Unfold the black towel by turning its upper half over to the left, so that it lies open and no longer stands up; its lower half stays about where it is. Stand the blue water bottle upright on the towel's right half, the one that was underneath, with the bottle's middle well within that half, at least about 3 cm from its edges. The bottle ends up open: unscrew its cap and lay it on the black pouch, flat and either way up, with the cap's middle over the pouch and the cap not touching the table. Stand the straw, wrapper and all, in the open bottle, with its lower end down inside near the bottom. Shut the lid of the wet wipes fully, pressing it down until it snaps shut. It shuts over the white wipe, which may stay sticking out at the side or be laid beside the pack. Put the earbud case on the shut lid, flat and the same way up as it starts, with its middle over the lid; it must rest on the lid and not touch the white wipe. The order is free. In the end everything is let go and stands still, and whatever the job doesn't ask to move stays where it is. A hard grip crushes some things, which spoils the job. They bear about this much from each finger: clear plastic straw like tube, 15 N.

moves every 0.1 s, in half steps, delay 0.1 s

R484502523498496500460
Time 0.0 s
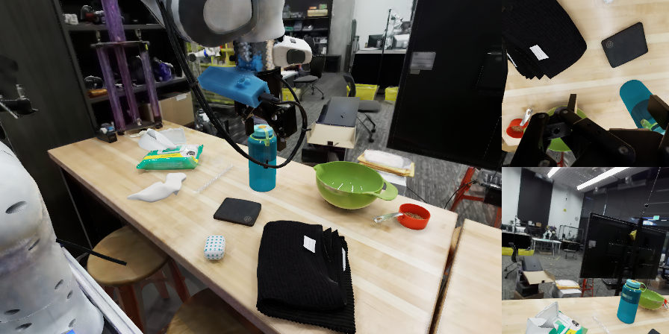C527 R504557382507597521431490572089e403461303

R468506545498492500460
R439510585496484499460
R420514613494480499460
R405518637492476500460
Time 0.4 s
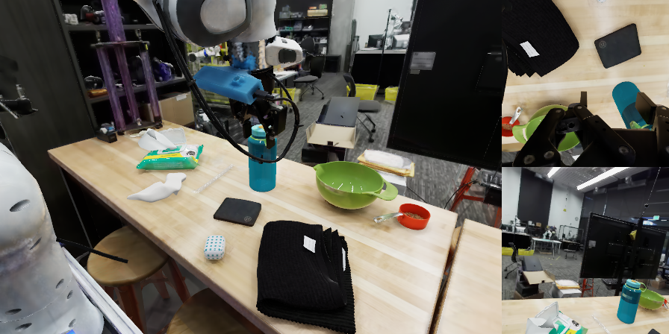C527 R499557389506598520427491568060e404461304

R401520648492476500460
R402518654494476499460
R406516657494476499466
R409516659494474501476
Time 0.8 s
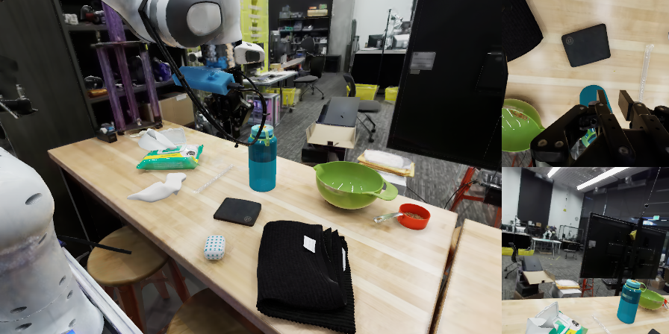C527 R482560409504599516418495557019e407460311

R410518662494474501487
R410518662494474501500
R408520665494476501500
R406518665492476502500
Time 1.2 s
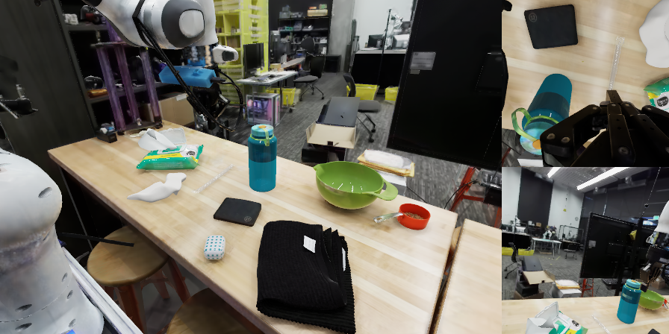C527 R467562432503599513410497544000e411460323

R406518663490474502500
R406518663488474502500
R409518660488474500500
R412518662487474498500
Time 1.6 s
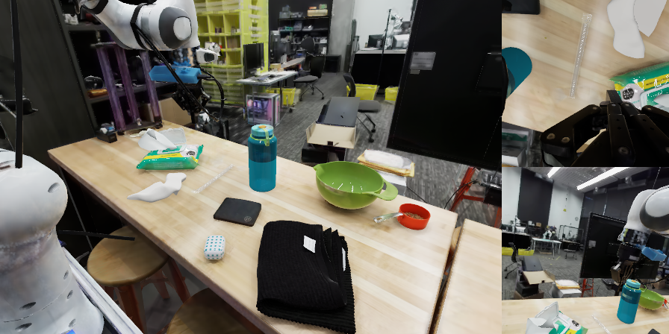C527 R450565455500599510405497530000e415463339

R412518662487474498500
R412518664487474498500
R412518666487474498500
R420518654489476498500
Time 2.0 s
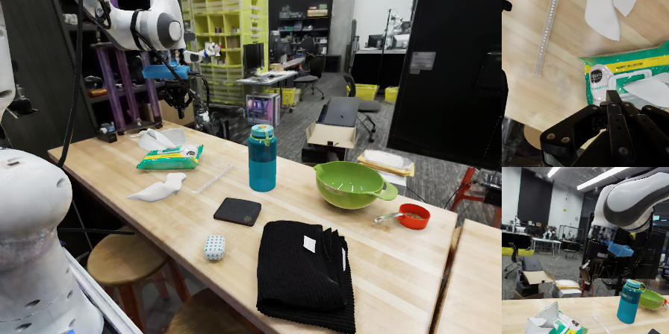C527 R434567477499600506401498516000e418471357

R428516644489478498500
R451514614491484498500
R467508590493488497500
R489502557495494497500
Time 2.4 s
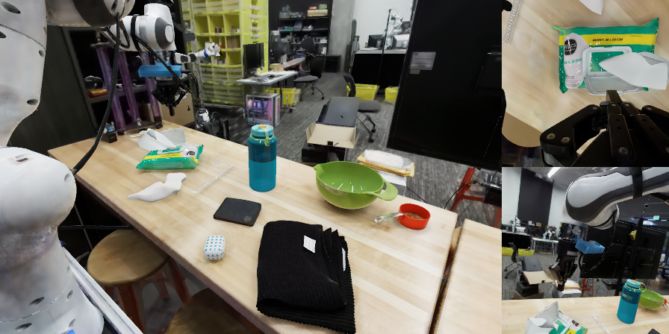C527 R421570495499600501400499505000e417483374

R501496535
R507492517
R508490509
R507492503
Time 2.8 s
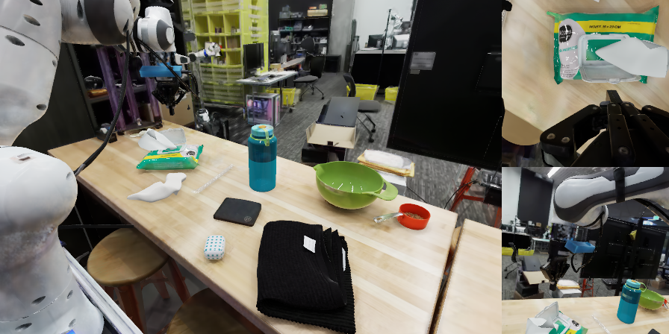C527 R420571500499600501400499503000e417489380

R504492501
R502496502
hold
hold
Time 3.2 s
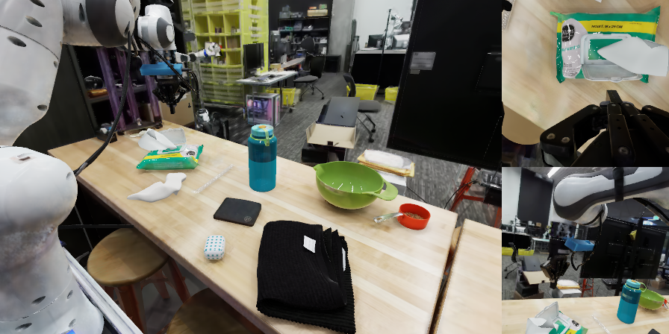C527 R421570501500600500400500503000e417490381

hold
hold
hold
hold
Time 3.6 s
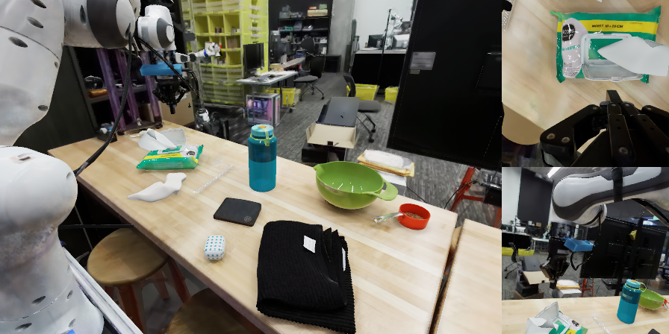C527 R421571501500600500400500503000e417491382

hold
R503520518
R507540537
R508576549500502500500
R509604557
R507610535
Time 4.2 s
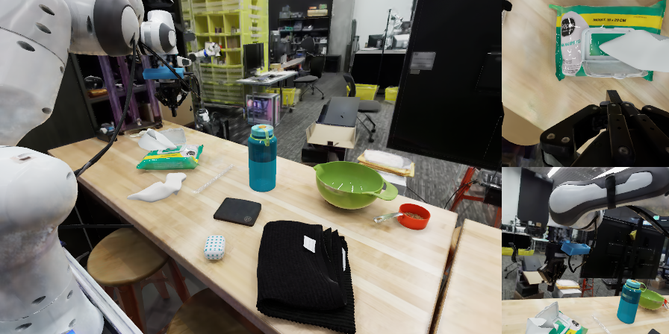C527 R421576504500600499400500503000e417495385

R507602515
R506564476506502499500
R505526440506502499500
R503502414506502497500
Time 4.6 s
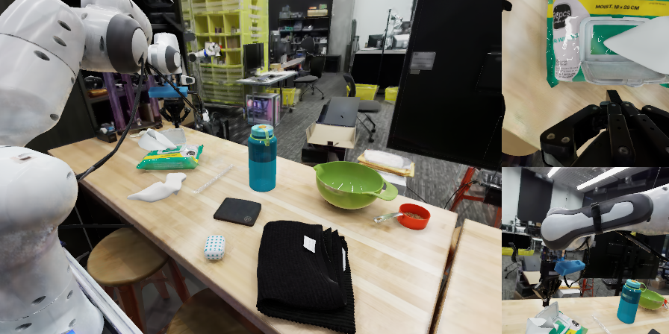C527 R421592506499600498400499503000e418501388

R506488395
R505496389
R505510389
R504528404502506500500
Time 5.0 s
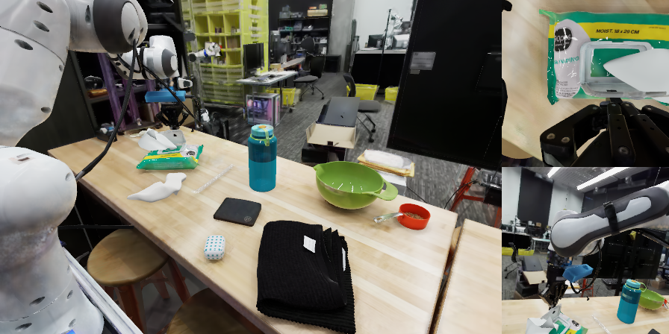C527 R421593496500600498400500501000e418492382

R503540420504506501500
R503542442504506501500
R504540458504506501500
R505536473504506501500
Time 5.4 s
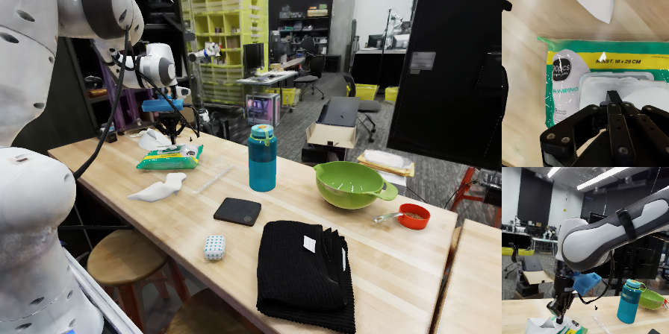C527 R421599487500600498400500501000e419487378

R506538478504506501500
R507538484506506501500
R508540490506506501500
R508538490504506501500
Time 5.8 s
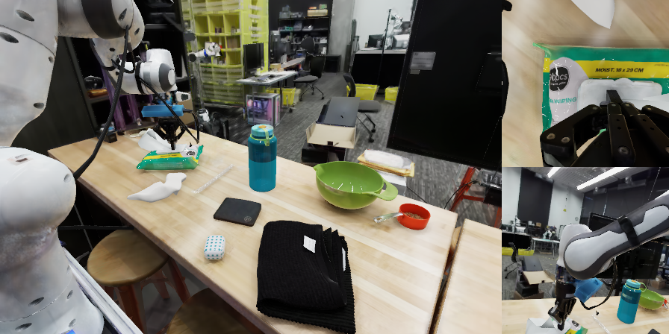C527 R420602486500600498400500501000e419486378

R508538490504506501500
R508538490504506501500
R508538490504506501500
R508538490504506501500
R508538490504506501500
R508538490504506501500
R508538490504506501500
R508508490504506501500
R508480490504506501500
R512448477504510501540
R518418466502514502540
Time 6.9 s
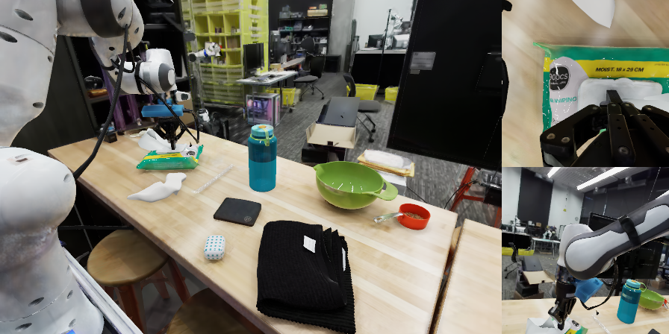C527 R421601486500600499400500501002e419485376

R537420417502532502540
R552434370500548502540
R565468324500560502540
R571492301501568504540
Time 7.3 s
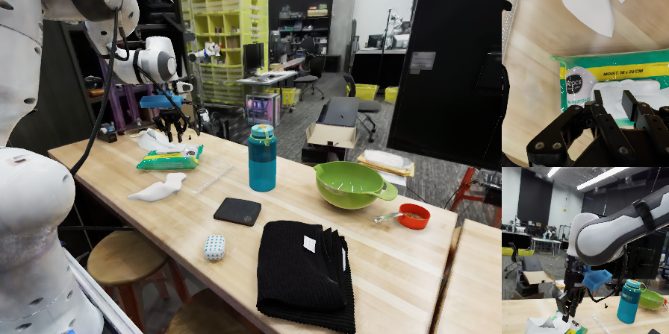C527 R426592479501600499401501514037e418479369

R572508294505572503540
R569514293507574503537
R567512293509574502527
R566510296508574500518
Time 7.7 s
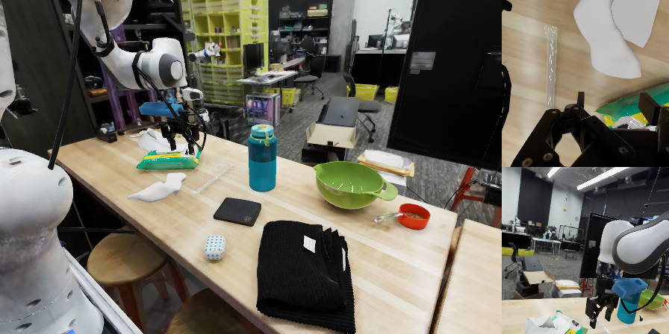C527 R438594453501600496411503545076e418469354

R564508298510574500508
R561508303510574500500
R562510305511574502500
R560510309510574500500
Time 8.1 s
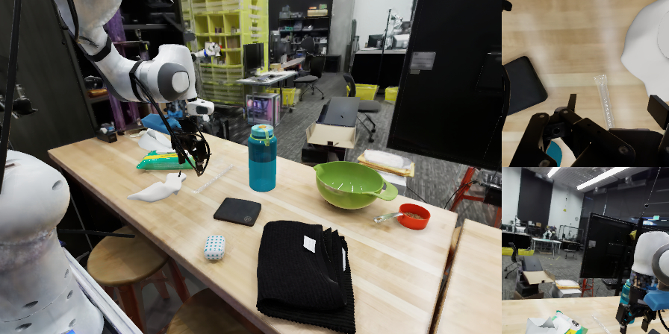C527 R450597426501600495431504573089e416463338

R561510311512574500500
R560510315512574498500
R562512315510572498500
R562512317509572496500
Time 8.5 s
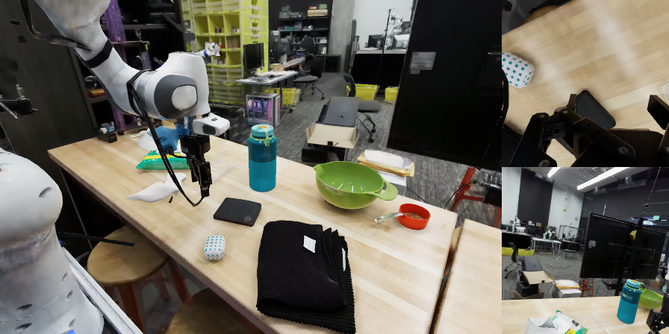C527 R462600399499600496461503592089e414460324

R557510334509566496500
R550510350509560494500
R535506387509548494500
R522506416509536494500
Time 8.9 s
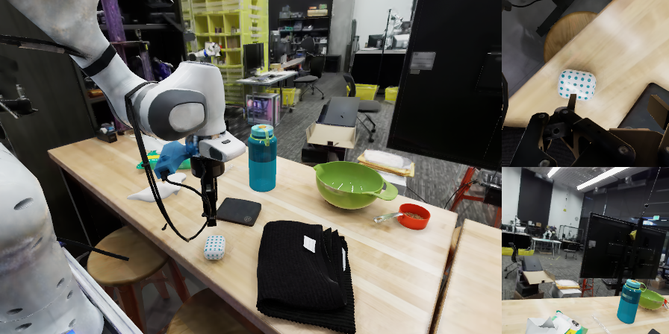C527 R472602374498600497490503599089e410460314

R507502454507524495500
R499502476507516495500
R496500489507510495500
R496500493507508496500
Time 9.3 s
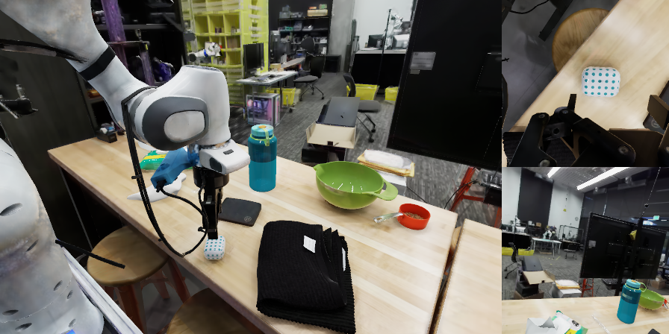C527 R475603367498600497501503600089e407460311

R496500493506508497500
R496500493506506497500
R496500493506506497500
R497500494504504497500
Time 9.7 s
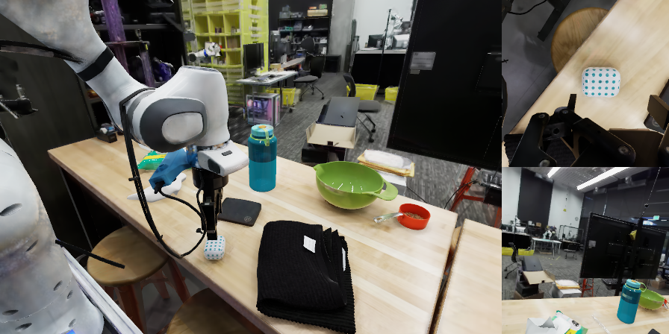C527 R474603367499600499503501600089e407460310

R497498496
hold
hold
hold
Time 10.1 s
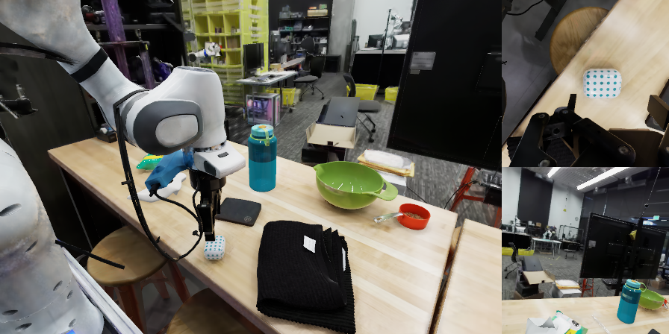C527 R474602366500600500504500600089e405460309

hold
hold
R497524496500498500500
R494546491500496500500
R494570489
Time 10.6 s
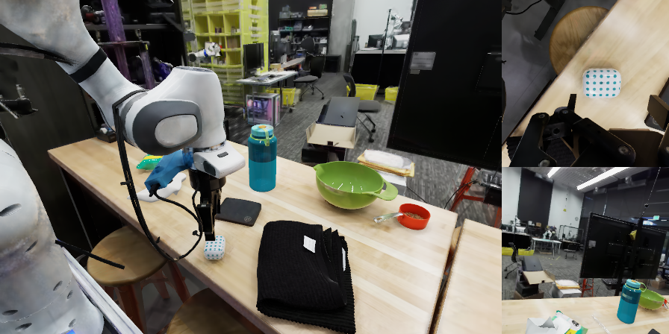C527 R474603366501600501504499600089e406460309

R494586489498494502500
R498582492496494503500
R503574495496494503500
R506552499496494503500
